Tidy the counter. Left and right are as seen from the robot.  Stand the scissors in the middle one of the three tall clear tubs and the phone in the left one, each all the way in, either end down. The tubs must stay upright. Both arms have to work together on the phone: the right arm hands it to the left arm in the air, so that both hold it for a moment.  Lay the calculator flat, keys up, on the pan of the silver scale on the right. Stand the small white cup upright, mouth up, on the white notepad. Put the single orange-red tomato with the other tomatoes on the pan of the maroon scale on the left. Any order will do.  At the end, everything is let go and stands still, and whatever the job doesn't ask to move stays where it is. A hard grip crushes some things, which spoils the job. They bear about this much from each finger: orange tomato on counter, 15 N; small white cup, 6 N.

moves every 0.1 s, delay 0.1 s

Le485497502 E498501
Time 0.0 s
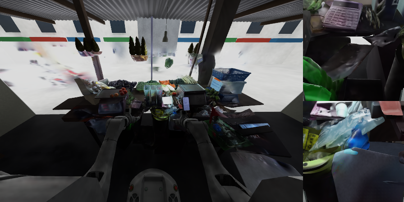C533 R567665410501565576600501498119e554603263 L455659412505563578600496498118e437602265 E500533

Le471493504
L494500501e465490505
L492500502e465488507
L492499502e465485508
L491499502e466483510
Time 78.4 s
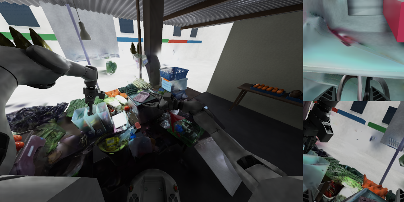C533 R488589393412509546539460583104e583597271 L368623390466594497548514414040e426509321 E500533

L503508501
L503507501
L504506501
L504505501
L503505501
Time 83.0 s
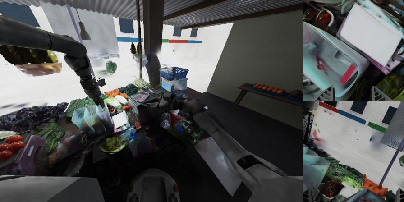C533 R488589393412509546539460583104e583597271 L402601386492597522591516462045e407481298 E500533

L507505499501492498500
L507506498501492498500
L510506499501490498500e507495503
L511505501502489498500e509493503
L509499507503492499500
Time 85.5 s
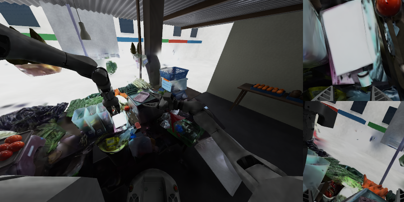C533 R488589393412509546539460583104e583597271 L427620384494597522596499528045e409486303 E500533

L504514500500495500500e496513505
L502516497499496500500
L503515498499496500500
L504514499499496500500
L504515500499496500500
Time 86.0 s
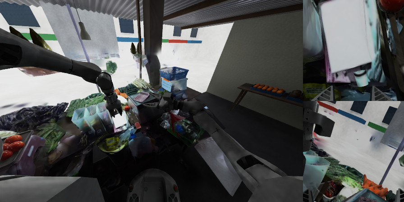C533 R488589393412509546539460583104e583597271 L430627383494598520594499535045e409491306 E500533

L503515500499496501500
L502514500499496501500e499514506
L503514500499496500500e497515504
L499518498499496500500
L500515499500496501500
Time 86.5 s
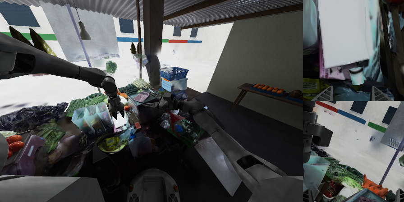C533 R488589393412509546539460583104e583597271 L433634383493598518592499540045e411496309 E500533

L502512500500496501500
L503511499
L502511500499498500500e498512503
L502509501499497500500e497513502
L497511497499497501500
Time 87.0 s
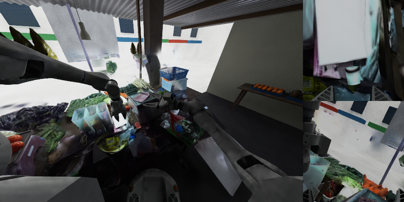C533 R488589393412509546539460583104e583597271 L435638383493598516589499545045e411500311 E500533

L497509499
L499507501500498500500
L500506502
L500505501
L501505501500498501500
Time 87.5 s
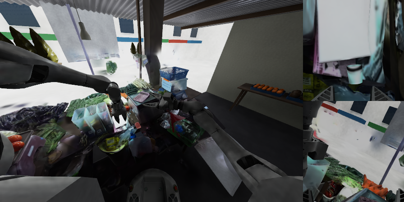C533 R488589393412509546539460583104e583597271 L435642383493599516588499547045e411503313 E500533

L501505501e497509500
L500505501500498500500e495510500
L495508498
L496506500
L498504502500498501500
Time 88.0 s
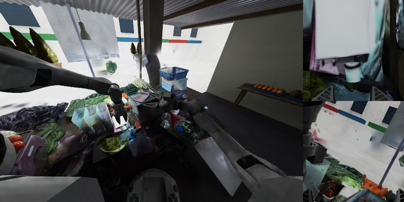C533 R488589393412509546539460583104e583597271 L437644382493599514587499549045e411506313 E500533

L499504503
L500504501
L500505500500498500500e497507500
L500503501e496507499
L494504499
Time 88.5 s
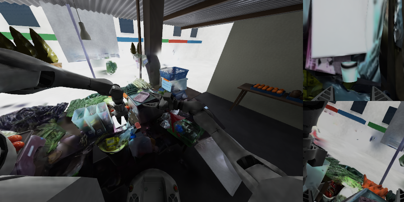C533 R488589393412509546539460583104e583597271 L438646383493599514586499551045e412508314 E500533

L494501501
L495500502
L496500502
L496500502
L497500502
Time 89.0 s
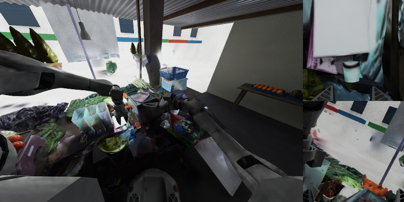C533 R488589393412509546539460583104e583597271 L437647383493599514586499551045e411509314 E500533

hold
hold
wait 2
L499505501499499500500
L499511502498499499500
L501515501497499498500
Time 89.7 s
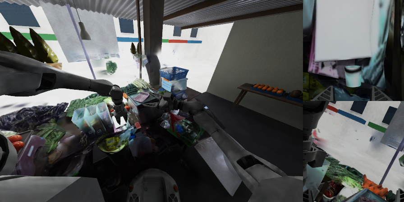C533 R488589393412509546539460583104e583597271 L436648384492599514585500552045e412510315 E500533

L502516500497499497500
L502516500497499497500
L503511498497499498500
L503511498497499498500e502516502
L503513500497499498500e502519503
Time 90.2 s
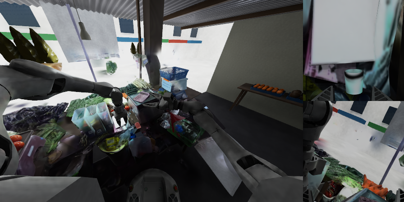C533 R488589393412509546539460583104e583597271 L437653387495599511584498554045e416516318 E500533

L496520496496498498500
L498519497496499498500
L502517499496499498500
L504511499497499498500
L505511498498500498500e503516501
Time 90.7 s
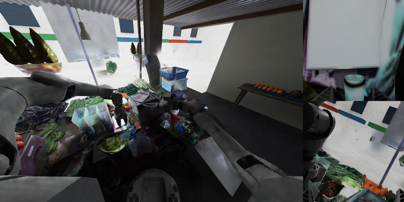C533 R488589393412509546539460583104e583597271 L434661387496600505583500556045e420524320 E500533

L505513498498500497500e504519501
L498515492497500499500
L501513495497501499500
L504513498497501498500
L504510497e506515501
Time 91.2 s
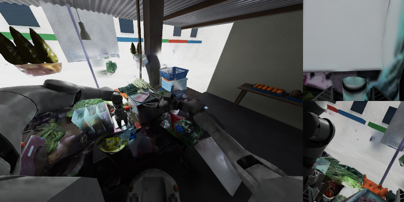C533 R488589393412509546539460583104e583597271 L434667387498600502583500556045e423530321 E500533

L506505497499501498490e498509498
L499506493499500500490
L499502496499500500494
L500501498
L500501497
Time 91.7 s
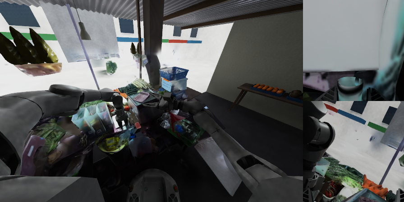C533 R488589393412509546539460583104e583597271 L435667387500600501583499556036e424533321 E500533

L501501497
L502501497
L502501498
L502501498500501500494
L501501498500501500494
L501500498500500500495
L502500499
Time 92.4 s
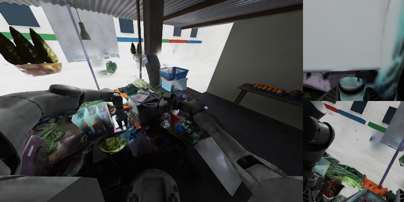C533 R488589393412509546539460583104e583597271 L435668387499600502583500556031e423533321 E500533

L502501499
L502501499
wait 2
L501488500505502502500
L500476501510503505500
L500466502513504506500
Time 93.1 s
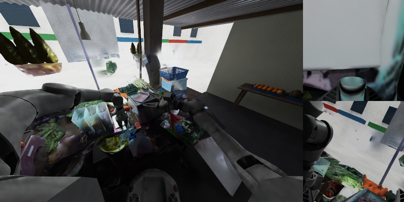C533 R488589393412509546539460583104e583597271 L435664386495600508584500554030e418529318 E500533

L499463503513503506500
L500478502508501503500
L501491501e497490498
Le503494502
L505496503
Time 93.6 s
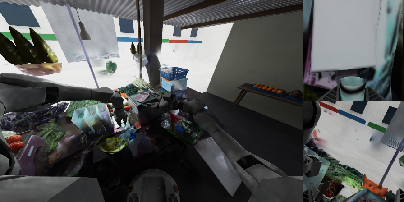C533 R488589393412509546539460583104e583597271 L434655387489597520586499552030e407521312 E500533

L504499500
L504500499
L503501499
L501500499
hold
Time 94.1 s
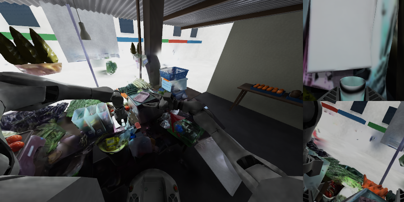C533 R488589393412509546539460583104e583597271 L435655387490598520586498552030e407520312 E500533

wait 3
L498498505506502503500
L496495511512504506500
L495494511511504505500
L495493512511504505500e498492498
L493493515514504506500e500492499
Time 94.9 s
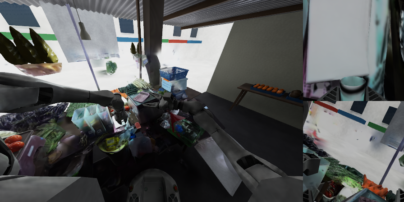C533 R488589393412509546539460583104e583597271 L432655389484593533589498546030e404520310 E500533

L499487518513504505500
L499489515512504504500
L494491515514504506500
L495494511511503505500e503501502
L496495509511503505500e507501505
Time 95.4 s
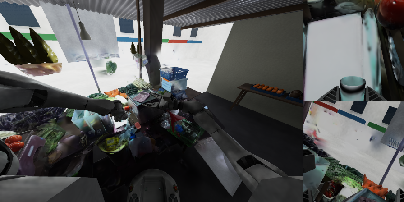C533 R488589393412509546539460583104e583597271 L430652395479582553592498540030e404521310 E500533

L499488518515505506500
L500491514512504504500
L497495510511504505500
L495494513514505506500
L497497509511503504500e513511509
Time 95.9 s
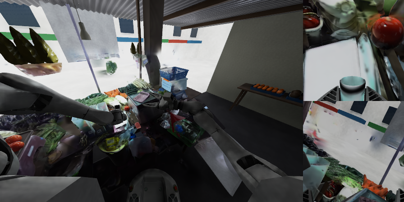C533 R488589393412509546539460583104e583597271 L428647402477565573595499531030e407526312 E500533

L495502508511502504500e519518511
L498500515515503505500
L497505509512502504500
L497510503509501503500
L496510504509501503500
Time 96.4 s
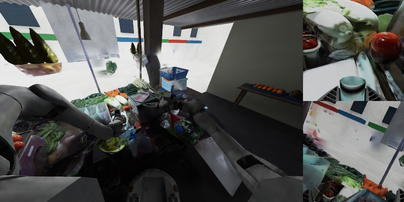C533 R488589393412509546539460583104e583597271 L426649407475548584596500528030e415538315 E500533

L496511504509501503500
L497510503508501503500e521530501
L500507502506501502500e517521501
L501505503506501501500
L499506503506501501500
